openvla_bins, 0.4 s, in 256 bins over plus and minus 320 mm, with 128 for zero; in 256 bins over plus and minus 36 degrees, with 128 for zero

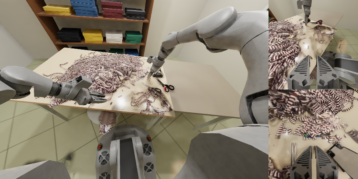R 152 -128 850, -24 51 83, 64 -56 53, 16. L -196 58 534, 47 24 85, 54 68 -49, 30. Base. Head -10 51. Camera 592, 9 -63 -77

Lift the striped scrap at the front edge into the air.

127 122 121 128 127 129 34 128 128 128 128 128 128 64 128 128 128 128 128
